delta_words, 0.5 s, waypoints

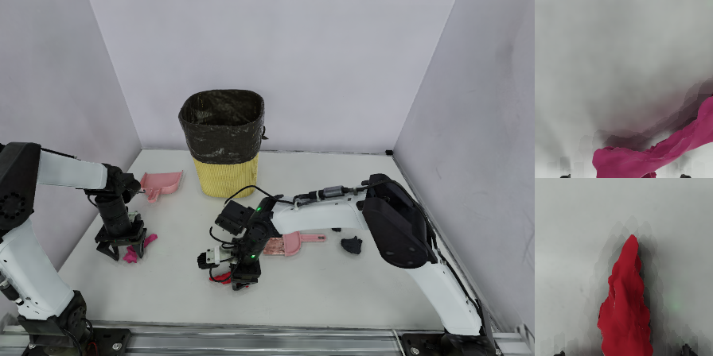R -70 638 343, -35 93 -9, -17 3 98, 59. L -373 634 401, 2 98 -20, 99 1 15, 61. Camera 655, 1 65 76, 100 -2 0

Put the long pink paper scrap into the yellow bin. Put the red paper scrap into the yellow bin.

R left 6 down 9 away 2 tipaway 1 tipleft 1 close 7 L right 2 down 10 away 1 ccw 2 tipright 1 close 6
